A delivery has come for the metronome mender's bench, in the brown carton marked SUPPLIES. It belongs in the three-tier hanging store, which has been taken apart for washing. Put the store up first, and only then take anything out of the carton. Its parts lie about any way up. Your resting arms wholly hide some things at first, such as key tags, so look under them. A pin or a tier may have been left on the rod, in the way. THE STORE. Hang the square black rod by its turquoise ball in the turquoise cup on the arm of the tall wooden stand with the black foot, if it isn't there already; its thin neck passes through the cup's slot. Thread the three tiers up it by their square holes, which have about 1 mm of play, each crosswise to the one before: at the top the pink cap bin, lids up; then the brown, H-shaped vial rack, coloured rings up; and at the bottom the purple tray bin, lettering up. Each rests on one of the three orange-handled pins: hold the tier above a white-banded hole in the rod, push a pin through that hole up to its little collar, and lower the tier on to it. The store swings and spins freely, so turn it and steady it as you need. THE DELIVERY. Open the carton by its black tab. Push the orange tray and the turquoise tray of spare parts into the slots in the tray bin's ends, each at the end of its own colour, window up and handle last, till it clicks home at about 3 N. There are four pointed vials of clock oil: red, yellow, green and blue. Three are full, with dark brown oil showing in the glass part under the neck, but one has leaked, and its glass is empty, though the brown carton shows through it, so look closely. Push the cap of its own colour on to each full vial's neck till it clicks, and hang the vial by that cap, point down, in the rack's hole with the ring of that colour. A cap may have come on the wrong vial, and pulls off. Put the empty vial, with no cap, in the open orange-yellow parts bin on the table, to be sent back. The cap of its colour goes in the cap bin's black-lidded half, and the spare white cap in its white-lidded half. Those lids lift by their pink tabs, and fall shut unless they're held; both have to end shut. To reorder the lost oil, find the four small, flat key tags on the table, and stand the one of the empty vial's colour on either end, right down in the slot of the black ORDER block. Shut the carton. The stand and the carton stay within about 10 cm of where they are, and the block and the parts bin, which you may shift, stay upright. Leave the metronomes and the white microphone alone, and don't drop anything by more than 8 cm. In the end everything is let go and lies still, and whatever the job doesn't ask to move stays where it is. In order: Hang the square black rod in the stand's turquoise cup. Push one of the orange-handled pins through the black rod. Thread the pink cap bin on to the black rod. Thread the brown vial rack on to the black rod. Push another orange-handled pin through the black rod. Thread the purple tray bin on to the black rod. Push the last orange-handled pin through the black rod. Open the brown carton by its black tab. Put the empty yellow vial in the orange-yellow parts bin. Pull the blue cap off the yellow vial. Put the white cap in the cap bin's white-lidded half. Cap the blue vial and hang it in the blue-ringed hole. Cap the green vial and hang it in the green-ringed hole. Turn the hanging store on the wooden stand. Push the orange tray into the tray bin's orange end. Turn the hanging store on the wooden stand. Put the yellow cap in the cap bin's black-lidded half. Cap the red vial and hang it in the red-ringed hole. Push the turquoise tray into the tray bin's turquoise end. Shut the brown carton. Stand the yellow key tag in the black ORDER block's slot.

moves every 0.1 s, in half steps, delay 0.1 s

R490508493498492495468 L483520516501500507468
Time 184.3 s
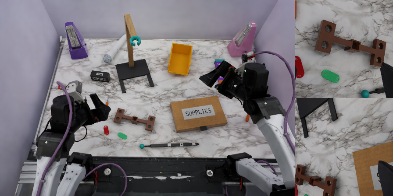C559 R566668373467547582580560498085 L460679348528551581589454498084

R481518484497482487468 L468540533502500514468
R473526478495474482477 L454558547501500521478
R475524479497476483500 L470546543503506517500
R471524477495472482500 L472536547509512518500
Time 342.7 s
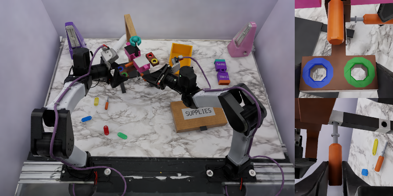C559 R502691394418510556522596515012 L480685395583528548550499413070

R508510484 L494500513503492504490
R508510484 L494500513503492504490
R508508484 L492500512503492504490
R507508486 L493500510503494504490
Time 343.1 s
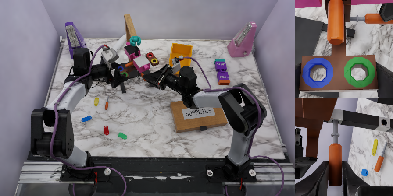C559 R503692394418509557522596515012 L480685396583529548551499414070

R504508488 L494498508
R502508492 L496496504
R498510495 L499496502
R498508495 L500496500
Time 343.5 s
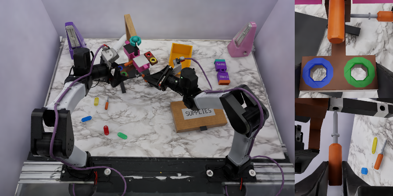C559 R504692393418510557522596515012 L480685397581530551553500415070

R497508496 L501496498
R497506496 L503496499
R497506496 L503496499
R497506496 L503496499
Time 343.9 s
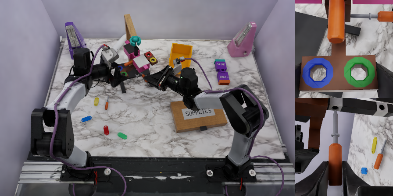C559 R504692393418510557522596515012 L480685397581530551553500415070

R499506497 L501496498
R499506497 L503496499
R499506497 L503496499
R499504497 L503496499
L501496498
L501496498
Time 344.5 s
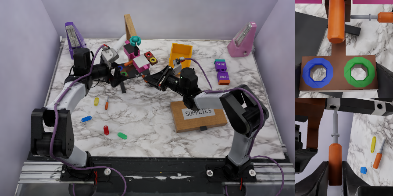C559 R504692393419511557523596514012 L480685397581530551553501415070

L503496499
L503496499
L503496499
L500496500
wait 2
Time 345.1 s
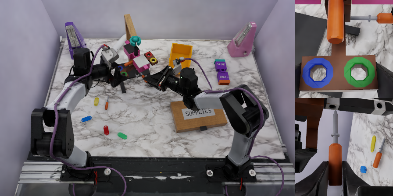C559 R504692393418511557523596514012 L480685397581530551553501415070

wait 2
R500498500500496500490
R501494498500492500490
R500494500500492500490
R503494504
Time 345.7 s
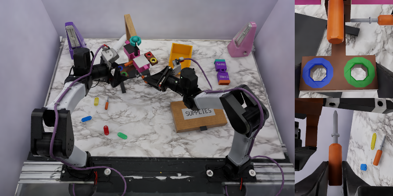C559 R504693392417511555522596514012 L480685397581530550553500415070

R502492505
R499490506
R498490508
R498490508
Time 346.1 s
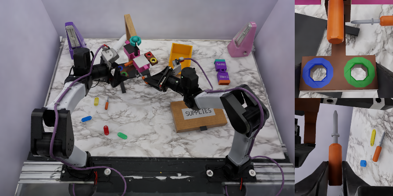C559 R504693391416512553522597513012 L480685397581530550553500415070

R500490509
R498490508
R498490508
R497492505
R499496502
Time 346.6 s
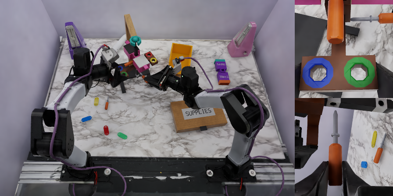C559 R504692392416511553522596514012 L480685397581530550553500415070

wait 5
R498502504
R496502507
R495502511
R493502514
R493508514
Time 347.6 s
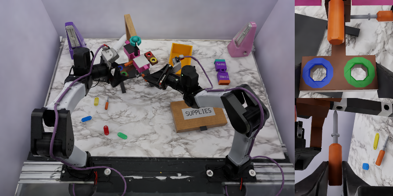C559 R503690393416510554521596516012 L480685397581529550553501415070

R493516514
R494520513
R495520511
R496520509
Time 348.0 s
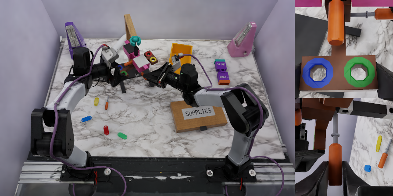C559 R503689394416509553521596517012 L480685397581529551553501415070

R498520508
R498520508
R498520508
R498518508
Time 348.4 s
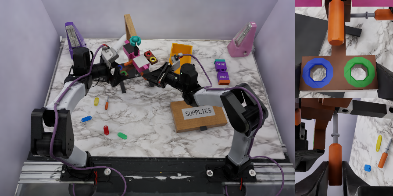C559 R502689394415509553521596516012 L479685397581529551553502415070

R499514506 L502502496
R500506504 L502502496
L502502496
L502504496
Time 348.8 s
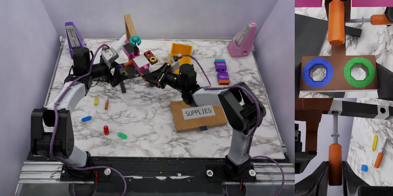C559 R502692395416511553522596515012 L480685397581529551553502415070

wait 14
R498500504
R496498509
R493498514
R489500517
R487502518 L496502503
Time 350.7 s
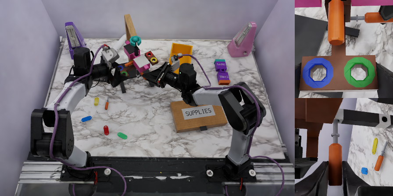C559 R502691396417511554522596514012 L480685397581529550552501415070

R486502520 L496502504
R486502520 L496502504
R484502519 L496502504
R484502519 L496502504
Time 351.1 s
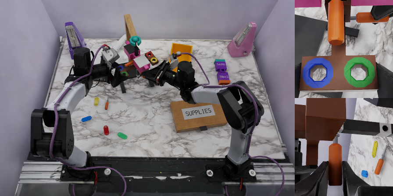C559 R501691398417512554523596514012 L480685396581529550552501415070

R484502519 L496500504
R488502514
R490502511
R494502508
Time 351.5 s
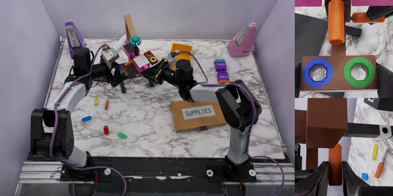C559 R499691400416512554523596514012 L480685397581529551553502415070

R494502508
R494502508
R494502508
R495502506 L504500497
R497502505 L504500497
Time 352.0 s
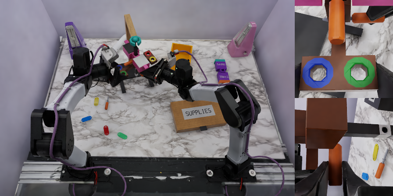C559 R499691401416512553522596514012 L479685397580529552554502416070

R500502504 L506500496
L506500496
L506500496
L506500496
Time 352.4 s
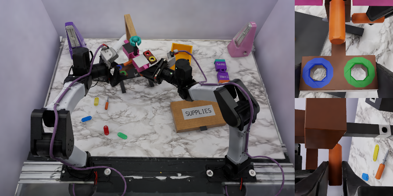C559 R498691401416511552522596515012 L479685398580529552554502416070

L506500496
L506500496
L506500496
L506500496
L506500496
L506500496
L504500496
L504500496
L504500496
L504500496
L504500496
L504500496
L504500496
R504504496 L504506496
R507508490 L504512496
R508504488 L504518496
R509500487 L504522496
R509498487502500501490 L503522495
R508496484 L503522495
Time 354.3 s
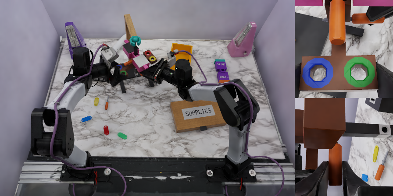C559 R499691401416510553522596515012 L479685398580529552554502416070

R505498489 L501522494
R504502493498500499490 L501522494
R502500492 L501522494
R502500492 L501520494
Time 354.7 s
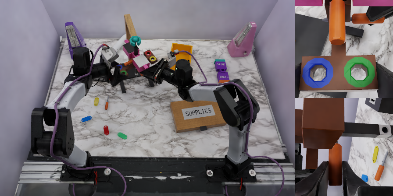C559 R499692401416510553521596516012 L479685398581529552553502415070

R502500492 L501520494
R502500492 L501516494
R502500492498500499540 L501514494494500499490
R502500492498500499540 L499514493494500499490
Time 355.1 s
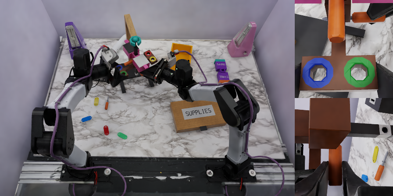C559 R499692401416510553522596516014 L479686398581528552553504415070

R502500492498498499536 L498512495494498499490
R498500486498494499500 L482504513502490505490
R498500486498494499500 L482504513502490505490
R498500486498494499500 L482504513502490505490
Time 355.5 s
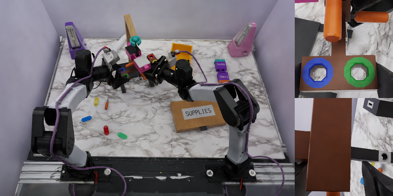C559 R499692402417511555522596515052 L482687395584527547549499413070

R498498486500494500500 L482504513502492505490
R497496487 L482504513502492505490
R498492490 L485504513502492505490
R497490492 L488504512502492505490
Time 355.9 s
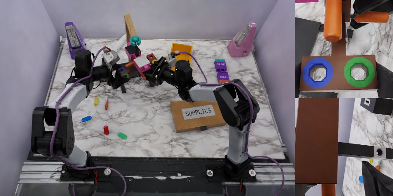C559 R499693402417512555523596514052 L481687395584528547550499413070

R512488486 L490504511500492504490
R523488480 L491502509501494503490
R530490479 L495500506
R525488490 L495500506
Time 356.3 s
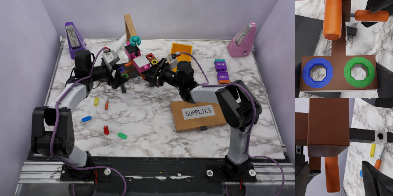C559 R501693399416512553523596513052 L481687396583528549550501414070

R521490495 L496500504
R516492495 L496500504
R517494493 L496500503
R518490495
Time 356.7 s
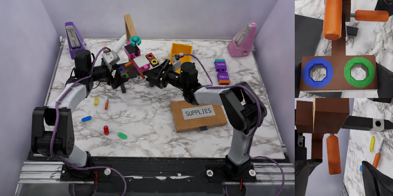C559 R504692396416513553523596513052 L481687396582528549551502414070

R518488495506500501500
R518488495506500501500
R512490499506500501500
R508492502505500503500
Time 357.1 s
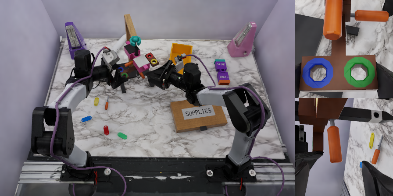C559 R507691395416513553523597513052 L480687396582529550551502414070

R503496504
R502498505
R502498505
R502496505506502501500
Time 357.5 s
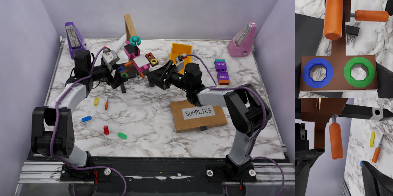C559 R507691394416513552523597513052 L480687397582529550552501414070

R502496505
R502500505
R502502505
R502504505
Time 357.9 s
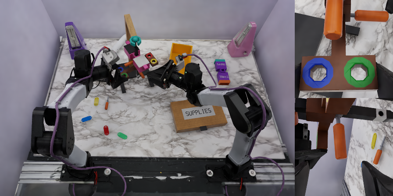C559 R507690395416511553522596515052 L480687397582529550552501415070

R501506503
R499508502
R499508502
R499508502
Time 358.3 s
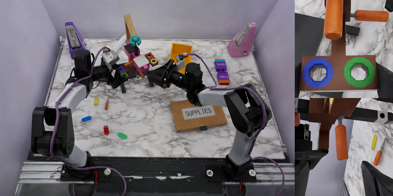C559 R508690395416510553522596516052 L480687397582528550552501415070

R500508500
R500506500
R500508500
R500506500
R500506500
R500506500
R500506500
R500506500
R500506500
R500506500
R500506500
R500504500
R500504500
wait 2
R527512504501506489532 L500500500498500499515
R555524510502512479532 L500500500498500499515
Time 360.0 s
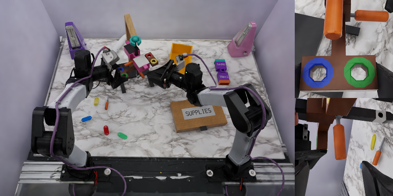C559 R508690395416511553522596516057 L480688397582529550552501415070

R575528515503516472523 L500498500500500500513
R591514519511518470500 L502490505
R591490519518518469500 L501486507
R584484515521516470500 L501486507
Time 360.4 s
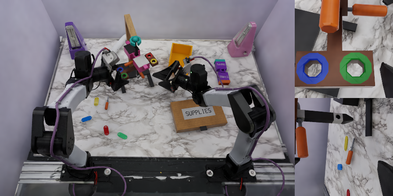C559 R519699398422523559536593512084 L480689396581530549552499415083

R585488513520514470500 L485480495
R588496512519514467500 L470474480504500500500
R582500510516512468500 L462470472
R586496507516512468500 L464470460503502499500
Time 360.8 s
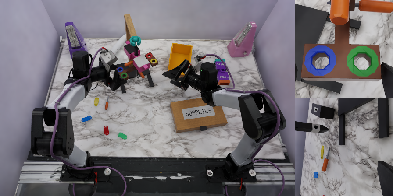C559 R532700400431529567550585515084 L476689396580531552555499416083

R587492505517512466500 L471478454503504499500
R581490504518510469500 L478490455498504499500
R585488504518512469500 L484508461496492500500
R588488503517512466500 L492518467495482502500
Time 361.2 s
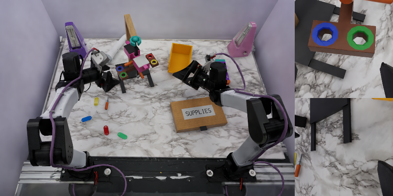C559 R545702402441534573563576516084 L470686392578531555558499419083

R584490502516512468500 L495522473495476502500
R588484503516512468500 L491518487498468504500
R589484502517512466500 L490514493500466504500
R585482500516510468500 L491514496502466505500
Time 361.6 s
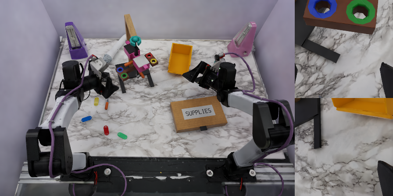C559 R558703404451538579575564515084 L468691387570535562568495426083

R589480500516510468500 L487514496502464505469
R589478500517512466500 L484514496502462505469
R585480500516510468500 L484514496500462504478
R586480503519512467500 L482514496500460504500
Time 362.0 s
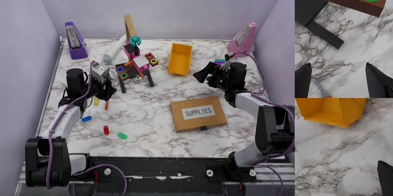C559 R572703404463540584585551513084 L466697384558540571579495439053

R587478510521512466500 L481516497500458504500
R579476512521512468500 L481514497503462504500
R578484519521512466500 L479516496503460504500
R577492525522512464500 L478514496503458504500
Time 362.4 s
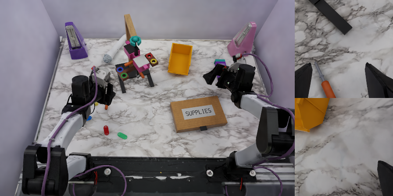C559 R585704405474541587592538510084 L464702382543546578589495454053

R572498525521512468500 L481510497503462504500
R572514531521514468500 L479510496503460504500
R564520534518512469500 L477510497503462504500
R556516535520512470500 L480512495501464503500
